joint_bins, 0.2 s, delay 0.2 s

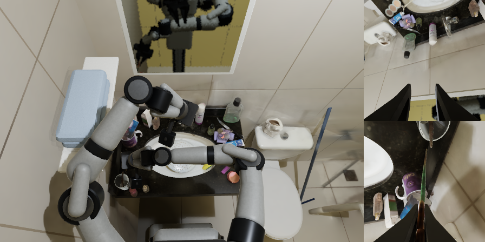R joints -81 13 -74 -111 -32 -3 -63, 343 218 253, 30 36 -88, -18 93 32, 8. L joints -118 36 -63 -73 -3 -78 -65, 389 -3 547, 39 -24 -89, 45 89 -4, 28. Camera -4 27 1196, 49 -3 -87, -3 -100 1

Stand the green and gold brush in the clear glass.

126 119 127 135 126 119 126 0 128 128 128 128 128 128 128 85
